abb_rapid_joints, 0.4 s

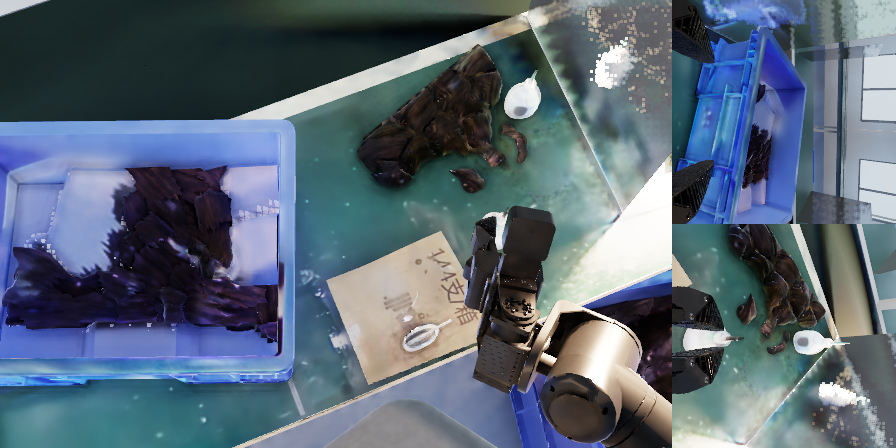R joints 22 -32 10 -131 -60 22 -69, 378 -330 73, 63 -43 -65, -56 -83 0, 15. L joints 74 6 7 -148 9 -4 -5, 259 232 190, 95 -12 -29, -12 -99 3, 92. Camera 134 2 1101, 30 -12 -95, -38 -93 0
T_ROB_R: MoveAbsJ [22.0,-31.7,10.2,-131.0,-59.8,22.1,-69.4], vmax, fine, tool0;
T_ROB_R: g_MoveTo 15.3;
T_ROB_L: MoveAbsJ [74.2,5.9,6.9,-147.7,9.3,-3.6,-4.8], vmax, fine, tool0;
T_ROB_L: g_MoveTo 92.4;

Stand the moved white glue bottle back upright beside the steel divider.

T_ROB_R: MoveAbsJ [21.4,-33.6,6.6,-133.7,-64.7,24.7,-71.3], vmax, fine, tool0;
T_ROB_R: g_MoveTo 5.3;
